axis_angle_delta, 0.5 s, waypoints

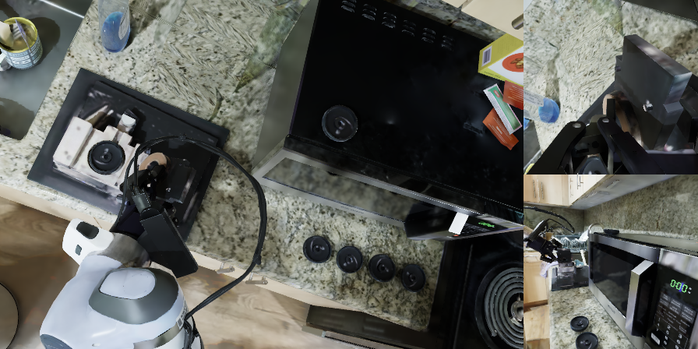R 625 163 150, 74 -40 -53, -67 -45 -59, 57. Camera 452 208 1006, 21 -25 -95, -5 -97 24

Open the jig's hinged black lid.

position: -2.0 -1.6 -6.1; rotation: 0.76 -0.43 -0.48 31.6; gripper: 5.7
